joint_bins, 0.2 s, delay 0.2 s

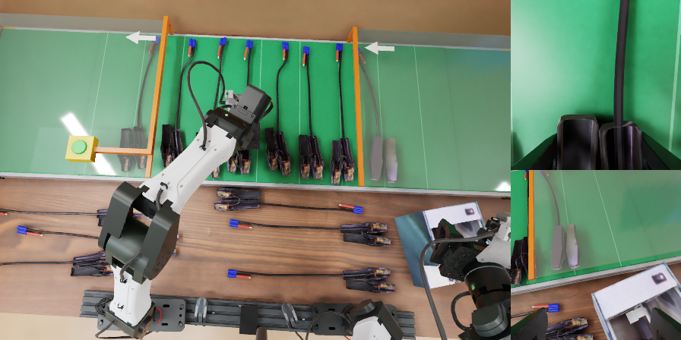R joints -56 47 61 -62 -32 -31, 193 -370 281, 75 -16 -64, -21 -98 0, 67. L joints -30 125 97 -46 -10 -30, 436 39 60, 31 2 -95, 3 -100 -1, 49. Camera 145 3 858, 25 -1 -97, 3 -100 2

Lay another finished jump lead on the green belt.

128 128 128 128 128 128 179 128 125 131 128 128 128 175
